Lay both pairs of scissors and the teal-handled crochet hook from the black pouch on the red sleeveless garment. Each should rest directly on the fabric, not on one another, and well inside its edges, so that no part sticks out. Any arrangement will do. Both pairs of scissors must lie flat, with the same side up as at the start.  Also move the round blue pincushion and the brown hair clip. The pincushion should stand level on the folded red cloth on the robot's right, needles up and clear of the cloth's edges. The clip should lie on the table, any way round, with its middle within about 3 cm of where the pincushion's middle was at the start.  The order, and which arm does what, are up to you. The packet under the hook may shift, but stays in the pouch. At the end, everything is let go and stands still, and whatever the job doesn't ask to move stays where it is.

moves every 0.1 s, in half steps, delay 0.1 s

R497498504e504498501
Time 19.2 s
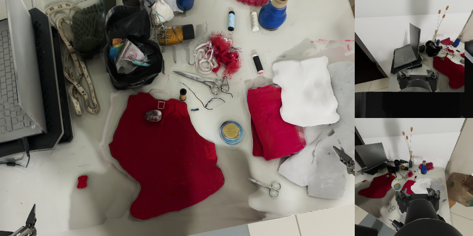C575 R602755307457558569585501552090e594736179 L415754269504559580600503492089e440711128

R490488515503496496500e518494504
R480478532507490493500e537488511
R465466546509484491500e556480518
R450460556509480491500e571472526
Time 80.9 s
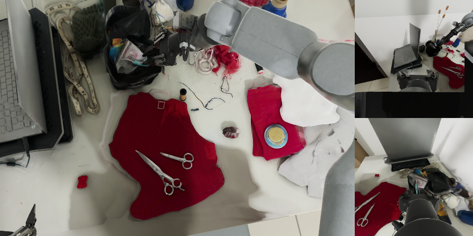C575 R480777363437578504504497600024e576662307 L415754269504559580600503492089e440711128

R478524497
R480520497
R482518498
R486514498
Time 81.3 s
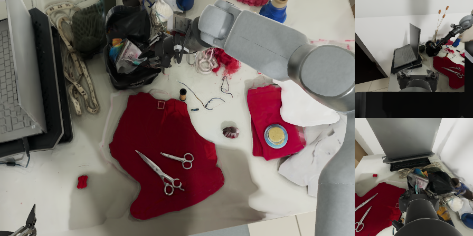C575 R477781363438578504504498600024e573666307 L415754269504559580600503492089e440711128

R488510498
R488506498500500500482
R490506499500500500482
R492506497500500500483
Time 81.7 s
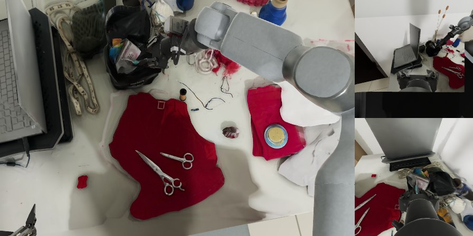C575 R475783363438578504504497600013e571667307 L415754269504559580600503492089e440711128

R496504497500500500492
R496504497500500500492
R496502497500500500492
R497502495
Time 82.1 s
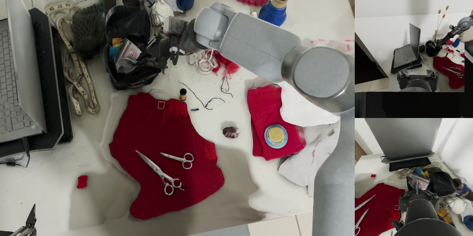C575 R475783364438578505504497600009e571667307 L415754269504559580600503492089e440711128

R503490496
R506480497
R516456502
R522438505
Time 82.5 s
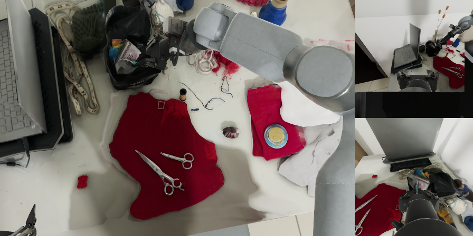C575 R475781362438578504503498600008e573665307 L415754269504559580600503492089e440711128

R523426509
R525424507
R517452506
R509480507
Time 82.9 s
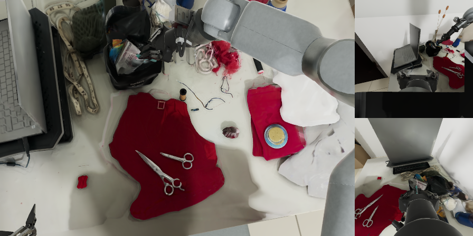C575 R479768363438578504503497600008e578657306 L415754269504559580600503492089e440711128

R504498501
hold
R504498503
R503498505
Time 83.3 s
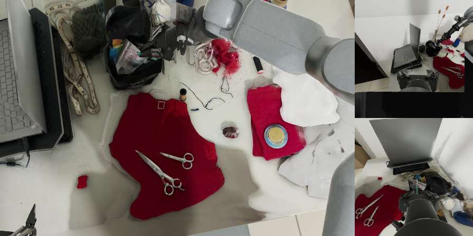C575 R479767363437578504503497600008e579656306 L415754269504559580600503492089e440711128

hold
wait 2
R504500488
R507502477
R508504469
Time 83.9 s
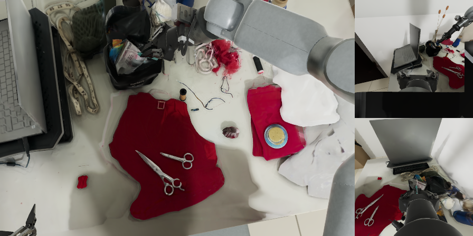C575 R480767362437578505504497600008e580655305 L415754269504559580600503492089e440711128

R508504471
R505502480
R505504480
R507506477
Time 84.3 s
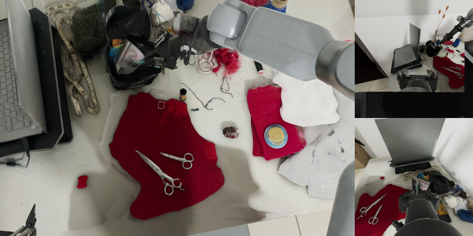C575 R481767357437578504504497600008e583654304 L415754269504559580600503492089e440711128

R508510471
R508508471
R506506473
R506508473499502496492
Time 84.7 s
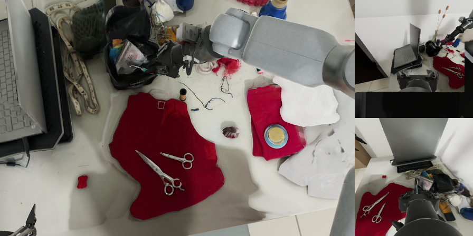C575 R482769352438578505504497600008e586653303 L415754269504559580600503492089e440711128

R506512473497506494492
R504510470497508494492
R506512471497508492492
R504510474497506494492
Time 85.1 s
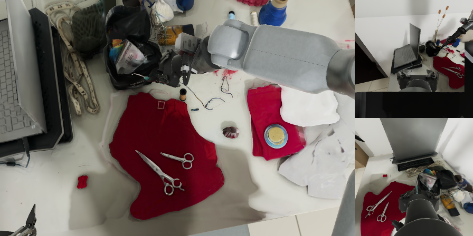C575 R484772347442581506509499600008e587651303 L415754269504559580600503492089e440711128

R502510474497510492492
R506514475496514487492
R502514470495512489492
R498510473497510492492
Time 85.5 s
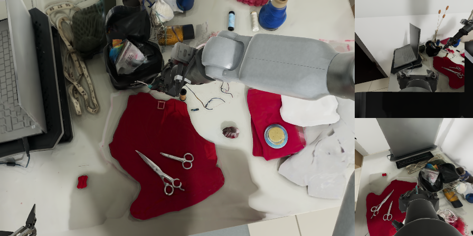C575 R486775342449586509519500598008e587650302 L415754269504559580600503492089e440711128

R498512471495512489492
R498514473494514485492
R498514471494514485492
R495508479497508492492
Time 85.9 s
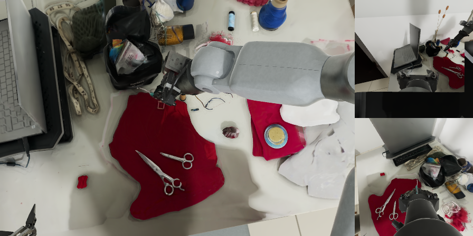C575 R488778338459591511530502595008e585649303 L415754269504559580600503492089e440711128

R495510477497508492492
R501518478496514487492e455480506
R498520469494514485492e440476508
R500512484498506488492
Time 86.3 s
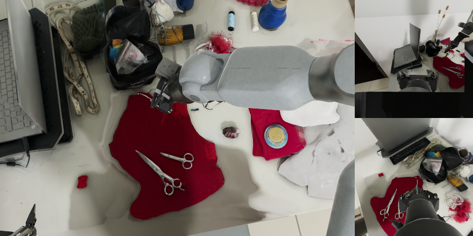C575 R488781334468594512540502592008e579647304 L415754269504559580600503492089e440711128

R496512483497508490492
R502518482496514487492
R498522473494514487492e445488505
R497516481495510489492e447484501
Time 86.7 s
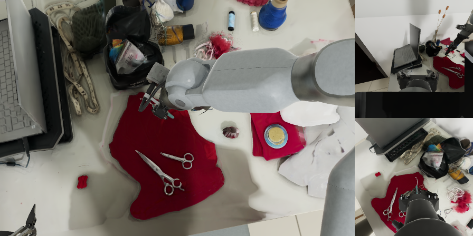C575 R489784330477597511549502587008e572646305 L415754269504559580600503492089e440711128

R500516488499506490492
R502520486497510490492
R503526478496512487492
R499524478496512487492e457508502
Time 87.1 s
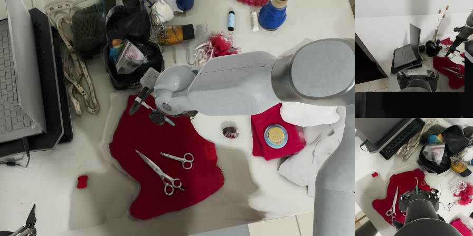C575 R490788328486599510556500583008e565645305 L415754269504559580600503492089e440711128

R496514485497504494492
R499518490499502496492
R504524488499506494492
R500530482497506494492
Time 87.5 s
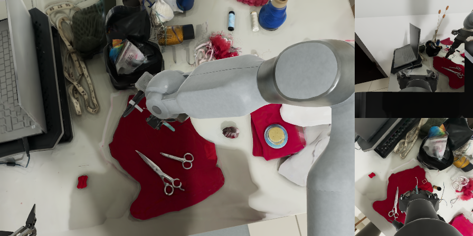C575 R491791325492599509561498579008e559647306 L415754269504559580600503492089e440711128

R498528484497506494492
R499518490
R499520490
R501524492e505528505
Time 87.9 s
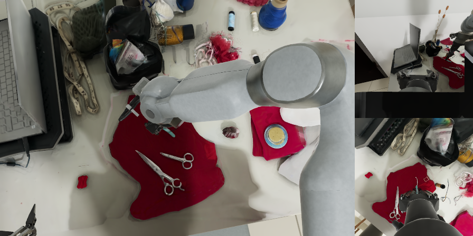C575 R491795323496600507564497577008e556650306 L415754269504559580600503492089e440711128

R501524492e509530505
R499518494
R498510498500500500516
R498504500502500500516
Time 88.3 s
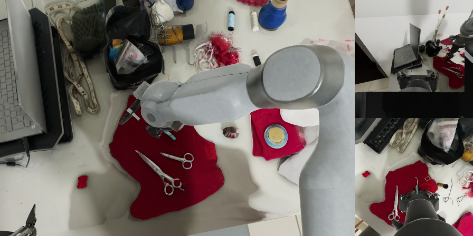C575 R492799322496600507563497577009e557654307 L415754269504559580600503492089e440711128

R498502500502498500514
R496500497
R499482496
R501464496e519480497
